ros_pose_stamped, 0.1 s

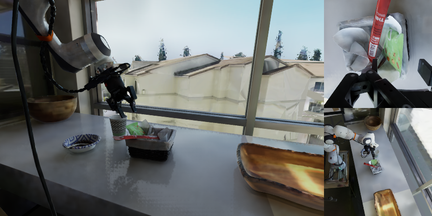R 486 -19 165, 6 -48 -87, -10 87 -49, 64. Camera -7 -470 343, 84 49 -23, 51 -86 1
pose: {position: {x: 0.4858, y: -0.0195, z: 0.1652}, orientation: {x: -0.055, y: 0.966, z: -0.251, w: 0.016}}
gripper: {position: 0.0644}

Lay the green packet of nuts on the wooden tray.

pose: {position: {x: 0.4944, y: -0.0207, z: 0.1364}, orientation: {x: -0.055, y: 0.967, z: -0.247, w: 0.015}}
gripper: {position: 0.0237}
